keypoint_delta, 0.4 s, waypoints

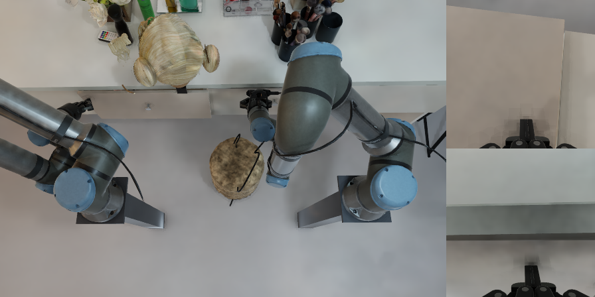R 111 1201 594, 0 66 75, 100 0 1, 0. L -573 1194 575, 15 69 71, -98 21 0, 0. Camera 1117, -1 95 30, 100 1 0

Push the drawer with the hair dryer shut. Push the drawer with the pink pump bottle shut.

R500502506505498502496498502 L504510521493487512493488512
